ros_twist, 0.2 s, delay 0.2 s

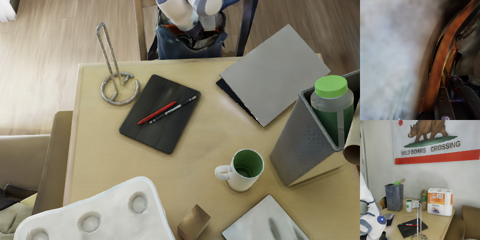R 381 96 -61, -23 44 -87, 97 14 -18, 6. Camera 1281 112 974, -45 -6 -89, -14 99 0

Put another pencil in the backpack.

twist: {linear: {x: 0.001, y: -0.002, z: -0.003}, angular: {x: 0.00, y: 0.00, z: 0.00}}
gripper: {position: 0.000}
